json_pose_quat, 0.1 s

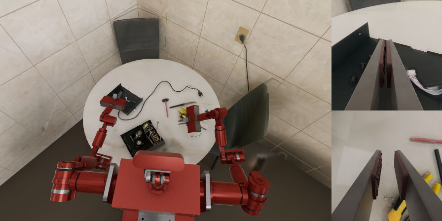R 470 -102 89, 20 54 -82, 94 13 32, 14. L 700 358 50, 92 -14 -37, -15 -99 0, 1. Camera -119 -17 1225, 51 2 -86, 7 -100 3
{"right": {"position": [0.470, -0.102, 0.089], "rotation": [0.093, -0.596, -0.744, -0.286], "gripper": 0.014}, "left": {"position": [0.700, 0.358, 0.050], "rotation": [0.044, 0.824, -0.062, 0.561], "gripper": 0.001}}

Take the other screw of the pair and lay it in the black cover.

{"right": {"rotation": [0.093, -0.597, -0.743, -0.286]}, "left": {"position": [0.698, 0.373, 0.042], "rotation": [0.036, 0.826, -0.047, 0.560], "gripper": 0.000}}
